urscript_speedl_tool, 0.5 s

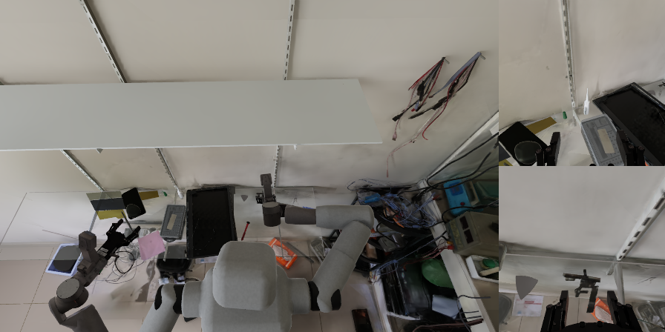R 72 1131 570, -6 74 67, 100 0 9, 50. L -459 930 344, 36 24 90, 93 -1 -37, 70. Camera 1182, 0 83 55, 100 0 0

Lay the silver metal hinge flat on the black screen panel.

speedl(in_tool([-0.010, -0.002, 0.045, 0.01, 0.00, -0.02]), a=5) # right
rq_move(76) # right
speedl(in_tool([0.000, 0.000, 0.000, 0.00, 0.00, 0.00]), a=5) # left
rq_move(0) # left
